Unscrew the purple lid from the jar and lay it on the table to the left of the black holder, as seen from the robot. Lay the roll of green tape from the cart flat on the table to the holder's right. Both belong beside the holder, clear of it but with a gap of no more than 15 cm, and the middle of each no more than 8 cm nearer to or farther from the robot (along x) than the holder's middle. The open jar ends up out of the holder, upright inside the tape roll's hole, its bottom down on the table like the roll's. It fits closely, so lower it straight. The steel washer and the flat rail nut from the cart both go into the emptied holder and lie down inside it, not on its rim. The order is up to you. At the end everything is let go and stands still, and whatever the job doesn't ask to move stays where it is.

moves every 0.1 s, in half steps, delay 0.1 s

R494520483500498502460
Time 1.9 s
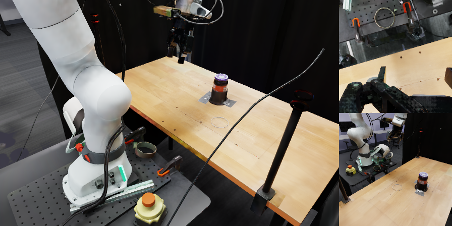C535 R503595463477595477456511589088e445497390

R489542467500494504460
R485560451503492506460
R486570443505490506460
R486572439505490506467
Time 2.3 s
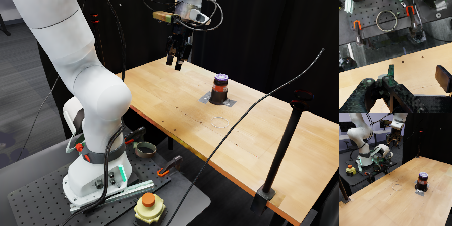C535 R501601459475594475454511588061e445497390

R483570437507490505477
R483568437507490505487
R483566437508490503500
R483566437508490503500
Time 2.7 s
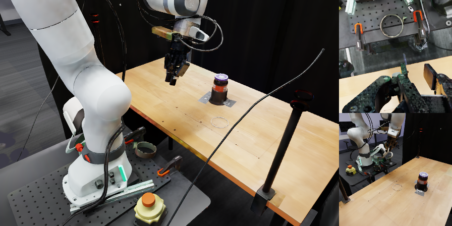C535 R498612451472592473449509585033e445497389

R483564437508490503500
R485564437508490503500
R485566437506490503500
R487566437506490503500
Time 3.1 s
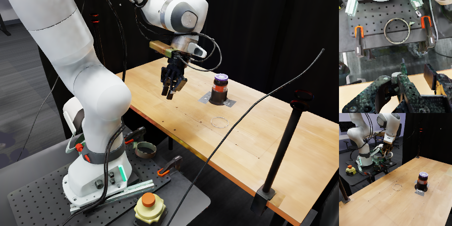C535 R495622443469591473445505583033e444497388

R487568435506490503500
R489568435506488503500
R491570435504488504500
R493570436504488504500
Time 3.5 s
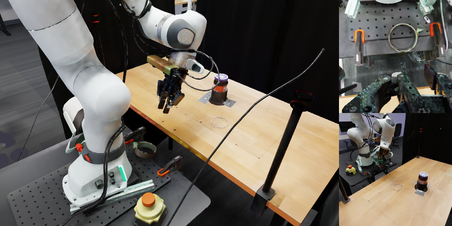C535 R492632435467591474441502581033e445497388

R493572436504490504500
R496570440502492502500
R496562446
R497554454
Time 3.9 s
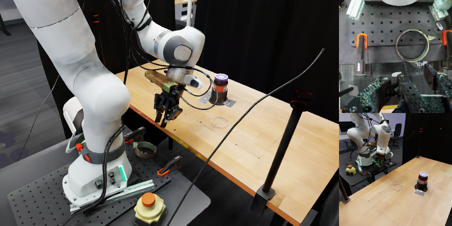C535 R490640427466590474438499578033e447496389

R503536468
R505530471
R507526475
R507524475
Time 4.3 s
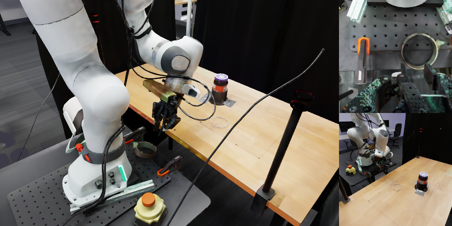C535 R488647422465590473437499578033e450496391

R505524475
R506522477
R506520479
R506520479
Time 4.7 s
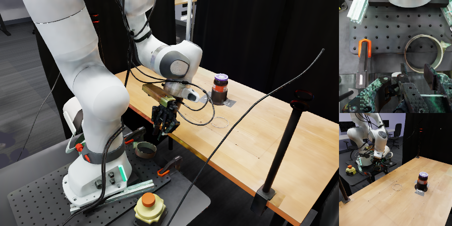C535 R487650420465590473437499578033e452497392

R506518479
R508514483
R509510487
R511508489
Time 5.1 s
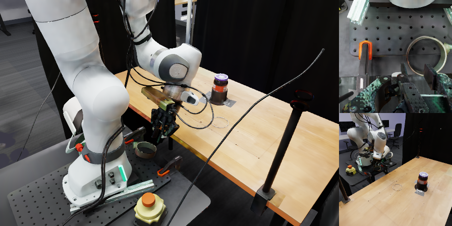C535 R487652418465590473437499578033e453497393

R511506491
R511506491
R507504491
R503502494
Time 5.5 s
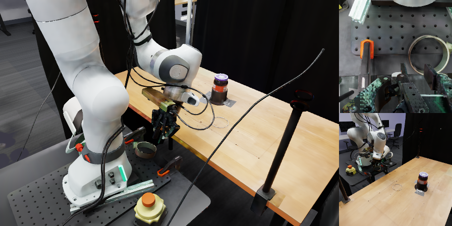C535 R488652418466590473437499578033e454497393

hold
hold
hold
hold
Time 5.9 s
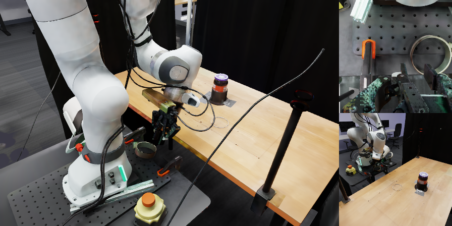C535 R488653417466590473437499577033e454497393

R489522495504500502500
R483542488506500503500
R478544486504502504500
R476548486503502506500
R479546492503502506500
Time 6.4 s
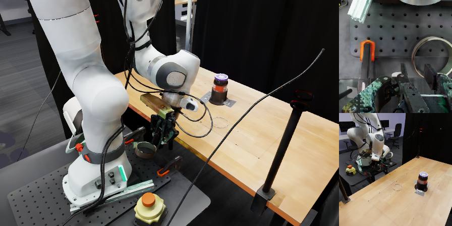C535 R486657415467591475436498577033e457497394

R481542494503502506500
R481538496503504506500
R484532498502504504500
R486528499502504504500
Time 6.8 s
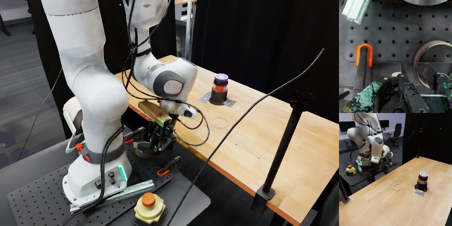C535 R484662413466591475435496576033e463498398

R488522501502504504500
R488520503502506504500
R490518503500506502500
R490520501500506502500
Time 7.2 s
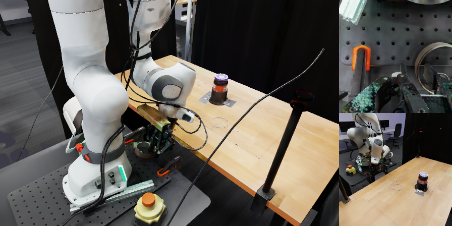C535 R483666413466591476435496576033e466499401

R490518501
R490512503
R492508503
R494504505
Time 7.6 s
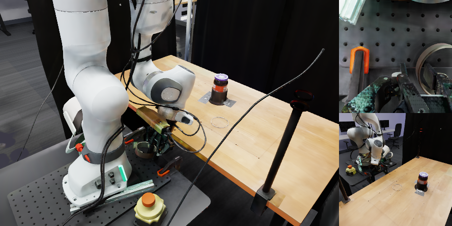C535 R482667412466591476435496576033e469500403

R497502506
R497502506
R497502506
R496502504
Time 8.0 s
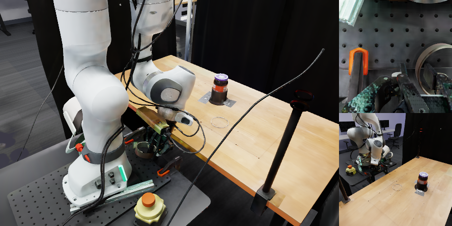C535 R482668412465591476437496577033e469500403

R498502504
R498502504
hold
hold
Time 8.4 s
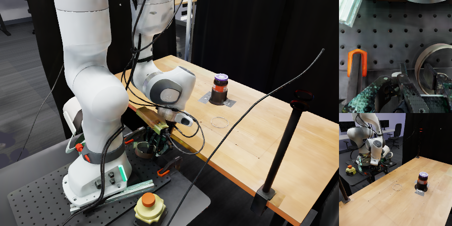C535 R482668412464590477437495578033e470500403

R500500504
hold
hold
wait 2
R500500500500500500468
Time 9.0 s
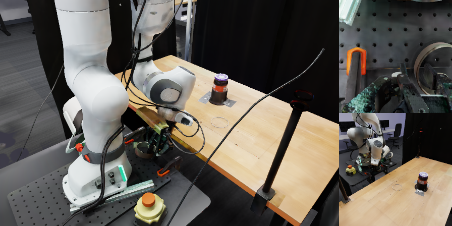C535 R482668413464591477437495577033e470500404

R500500500500500500468
R500500500500500500470
R500500500500500500480
R500500500500500500490
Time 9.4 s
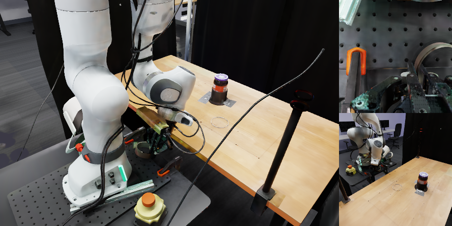C535 R482668413464591477437495577008e470500404

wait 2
R506472503
R511444509
R522420518
R533402523
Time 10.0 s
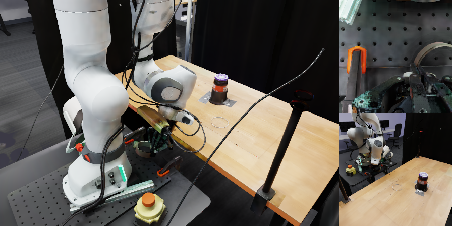C535 R483666414464590477437495577004e468500402

R550410531502508496497
R560424536503516494497
R570448537503522492497
R576468536501526494497
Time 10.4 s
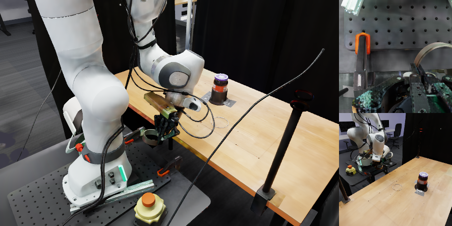C535 R490656420466592480439494579004e459497396

R580480534500528496497
R582488534500530498497
R586494533500530500497
R588498533498530500497
